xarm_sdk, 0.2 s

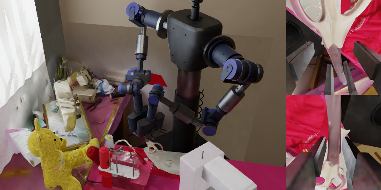R 332 68 107, -3 13 -99, -97 -22 0, 23. L 325 117 114, 0 -15 -99, 100 -2 0, 58. Camera 1116 1241 1359, -46 -69 -56, -83 56 0
right.set_servo_cartesian([331.8, 67.5, 107.3, -179.9, 7.9, -77.0])
right.set_gripper_position(213)
left.set_servo_cartesian([324.6, 116.8, 113.9, -180.0, 8.3, 88.9])
left.set_gripper_position(548)

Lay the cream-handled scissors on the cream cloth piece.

right.set_servo_cartesian([335.3, 62.5, 105.7, -180.0, 7.9, -77.1])
right.set_gripper_position(91)
left.set_servo_cartesian([323.5, 116.1, 104.6, -179.9, 8.2, 89.2])
left.set_gripper_position(267)
